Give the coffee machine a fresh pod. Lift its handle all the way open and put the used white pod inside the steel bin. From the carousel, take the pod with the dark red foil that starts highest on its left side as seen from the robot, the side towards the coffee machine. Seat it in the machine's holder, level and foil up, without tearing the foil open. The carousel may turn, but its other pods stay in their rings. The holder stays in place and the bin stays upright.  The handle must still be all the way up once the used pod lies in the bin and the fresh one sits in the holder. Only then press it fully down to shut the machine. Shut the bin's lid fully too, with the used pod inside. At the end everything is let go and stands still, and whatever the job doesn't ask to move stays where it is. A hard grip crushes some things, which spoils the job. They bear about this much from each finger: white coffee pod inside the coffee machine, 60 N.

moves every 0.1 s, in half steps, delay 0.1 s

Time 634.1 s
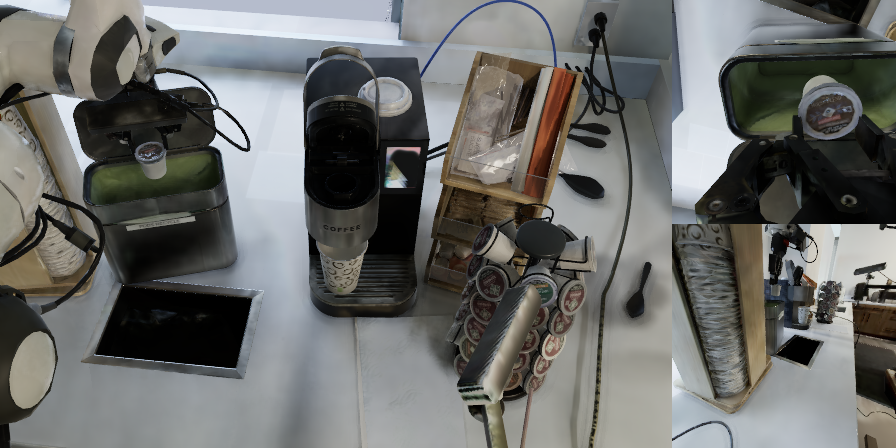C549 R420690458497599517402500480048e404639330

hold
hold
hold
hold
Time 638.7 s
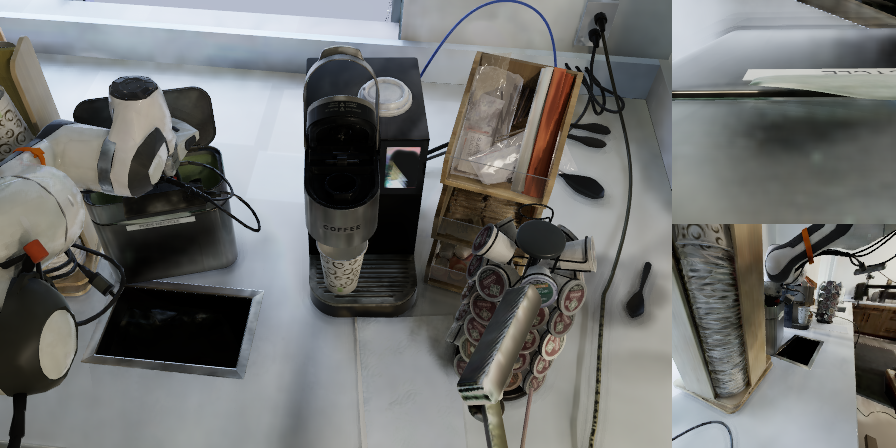C549 R419743465498599512402500478063e403650342

R500500496
hold
hold
hold
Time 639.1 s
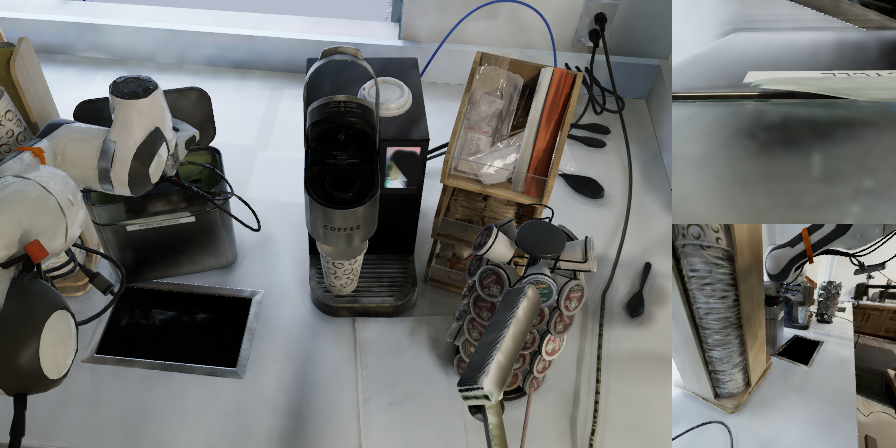C549 R419743464498599511402500478063e403650342

hold
R503452493
R503404488
R505362483
R506334474
R510328470
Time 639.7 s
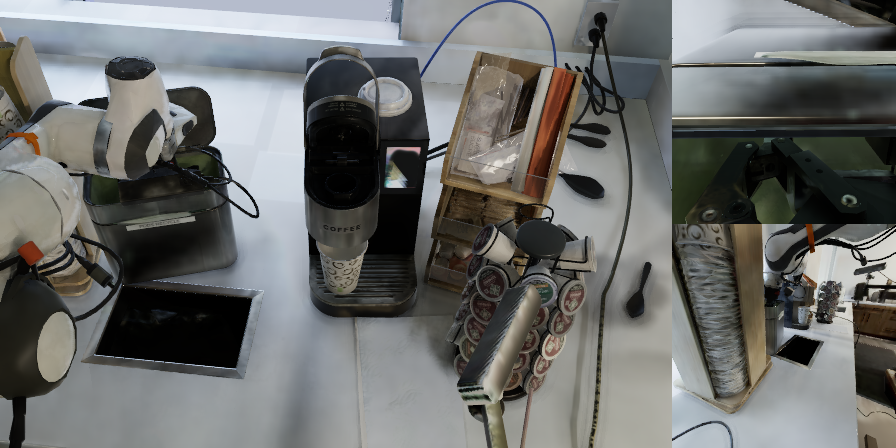C549 R418732464496599511402499478063e403648340

R513334468
R513344479509504495488
R512352492517504496488
R508360507530506499467
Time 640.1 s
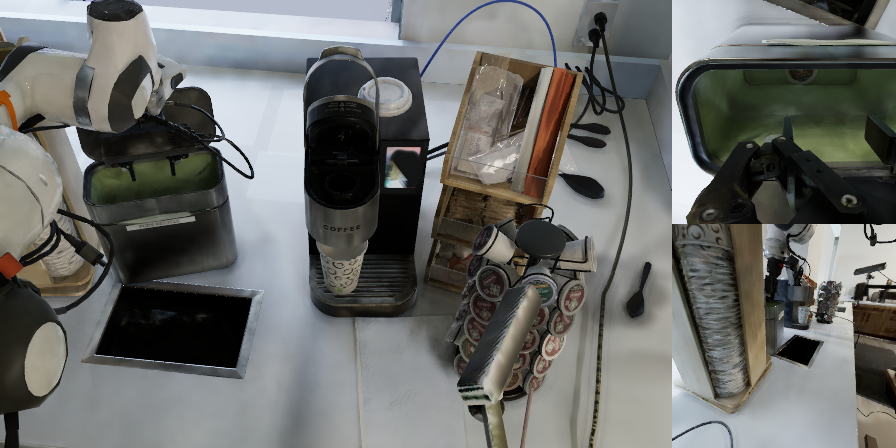C549 R418706462494599515403497477057e404642334

R500362515540506503479
R495370524545506507460
R486382525548504510476
R482408529541502510470
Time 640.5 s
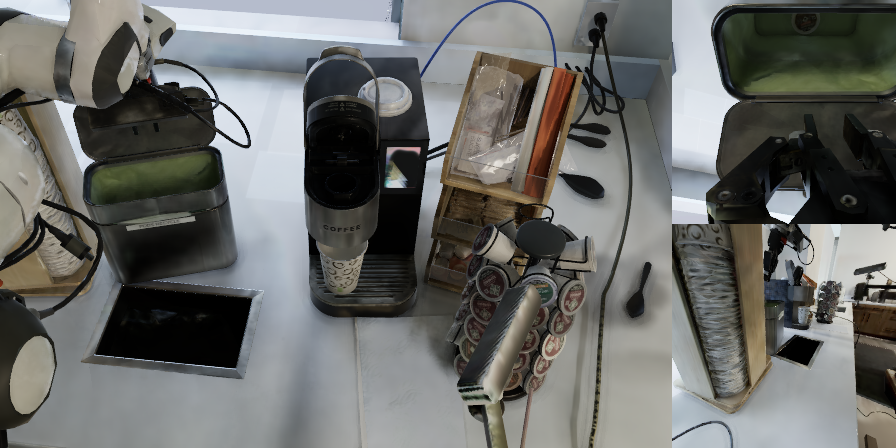C549 R418683467493594534402500478022e404637328

R481430536538502509485
R480458550527500507489
R478478565519500506500
R485492554510500502500
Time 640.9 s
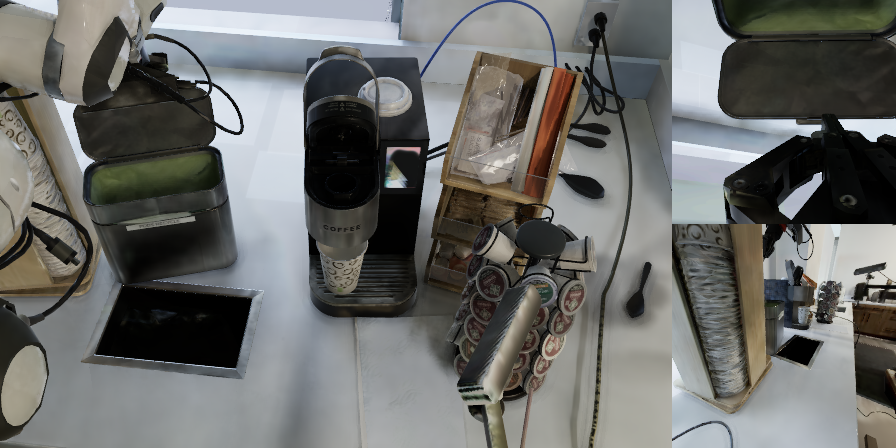C549 R415671474489586551402500478000e404635325

R488500573508502501500
R488502590510502502500
R485504602510502502500
R487514596510504502500
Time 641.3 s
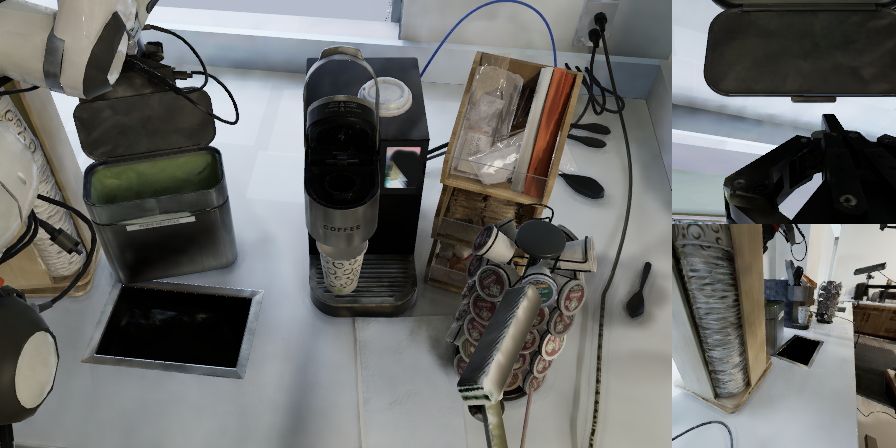C549 R412671484487583554403500477000e404641332

R490520584507504503500
R493538562506504502500
R496548542503504503500
R497562525503506503500
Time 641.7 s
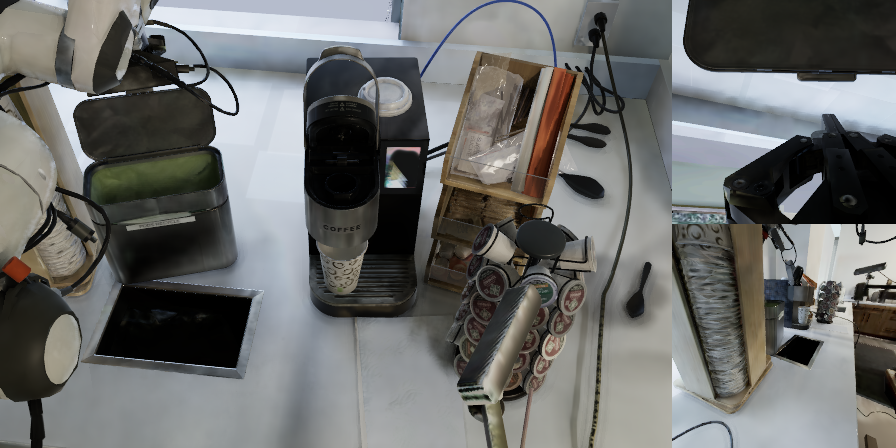C549 R410676493487582556403501476000e404648340

R499568514504506501500
R499552497
R499536480
R502512464
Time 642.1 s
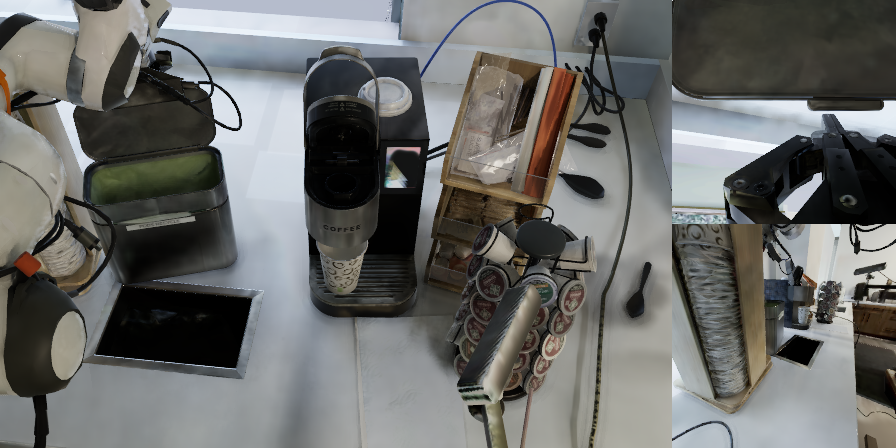C549 R411685497488581557402501478000e404650342

R501492449
R502482432
R502482419
R503490411
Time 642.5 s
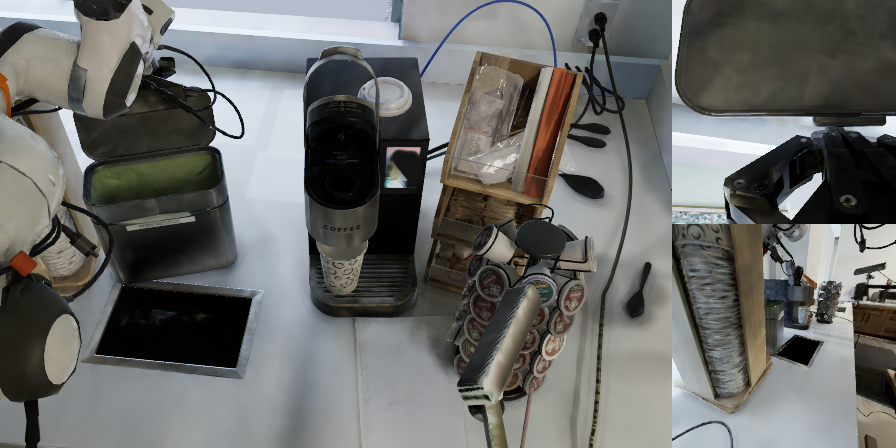C549 R412685494488581557402500479000e404647339

R502498410
R499506416
R498510424
R496512434
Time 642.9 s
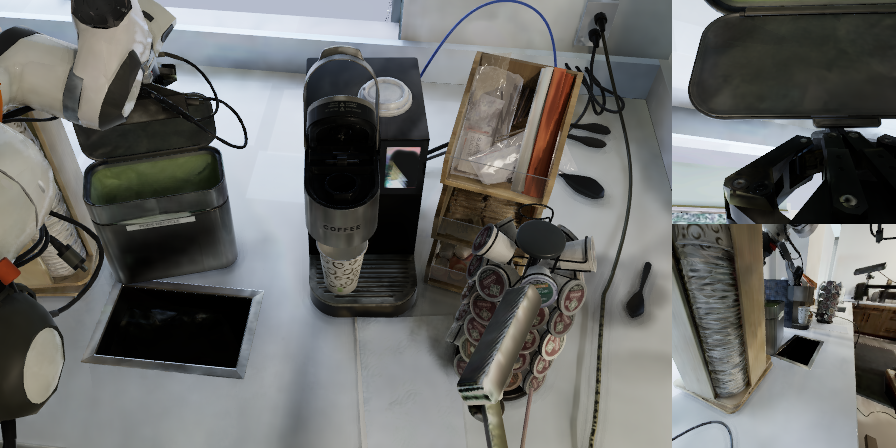C549 R415683484488581557402500479000e405639330

R495512442
R494510450
R493508454
R494506457
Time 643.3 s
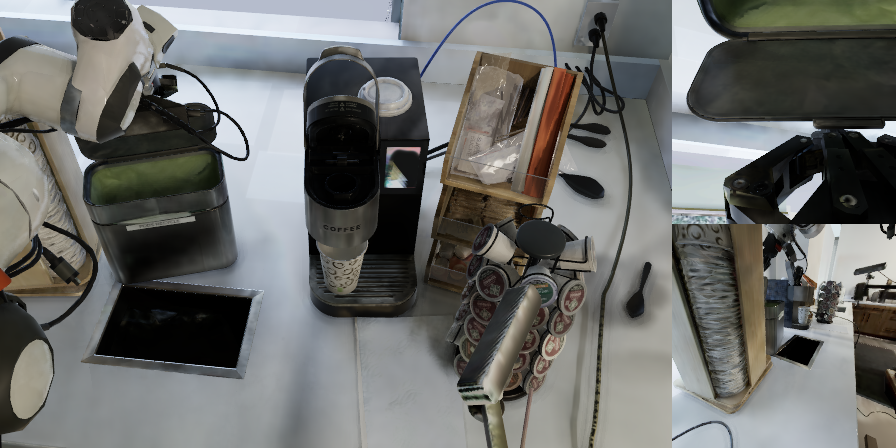C549 R415684480488582557402500479000e405636326

R493506458
R492504460
R493504465
R492502471
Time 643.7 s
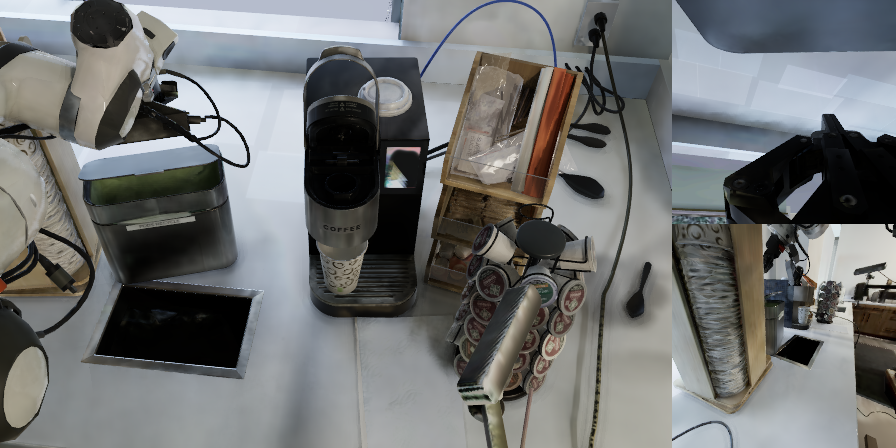C549 R416685477488582557402500479000e405634323

R491502475
R491502479
R490502481
R490502481
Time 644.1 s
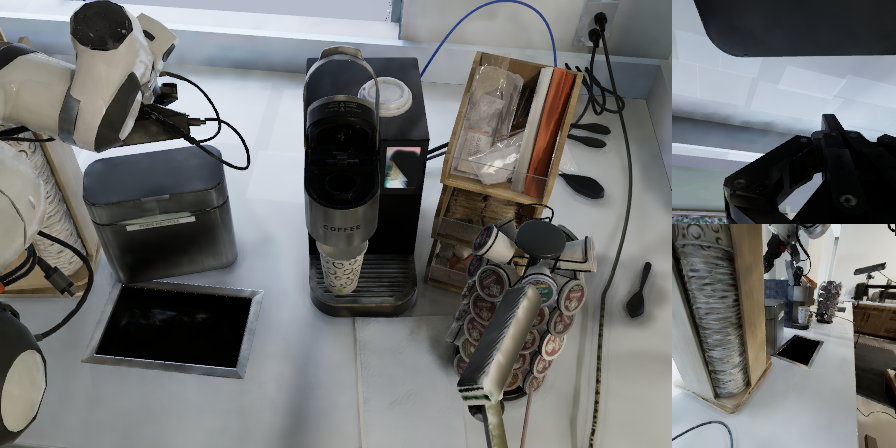C549 R416685476488581557402500479000e405633322

R491504479
R495508481
R497510486
R500510494
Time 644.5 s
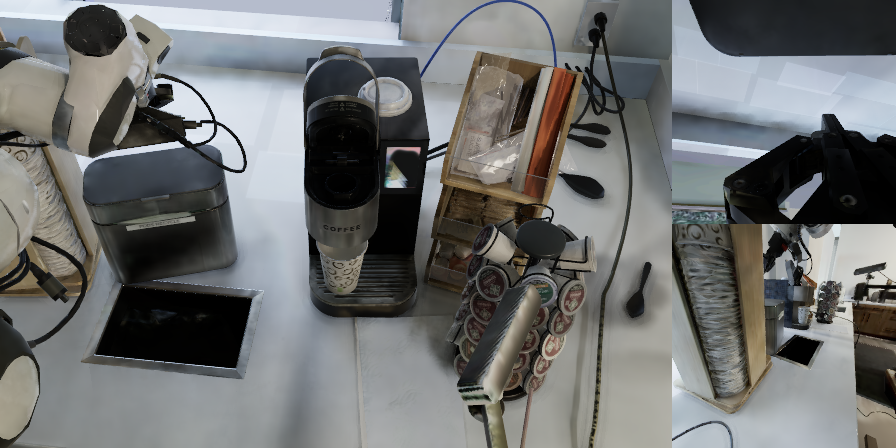C549 R414684473488581558402500479000e405632319

R502508501
R502504505
R502500505
R501498507
